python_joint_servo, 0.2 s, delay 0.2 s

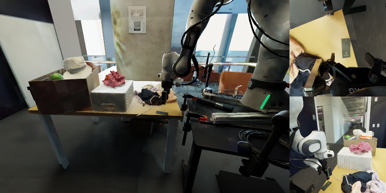R joints -11 36 1 -133 -5 170 2, 493 -69 100, 0 0 -100, 10 99 0, 88. Camera 423 711 482, 26 -88 -40, -96 -28 0
arm.servo_j([-0.184, 0.621, 0.024, -2.320, -0.092, 2.964, 0.032])
arm.gripper.move(0.088)

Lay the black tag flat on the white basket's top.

arm.servo_j([-0.176, 0.697, 0.020, -2.246, -0.093, 2.970, 0.036])
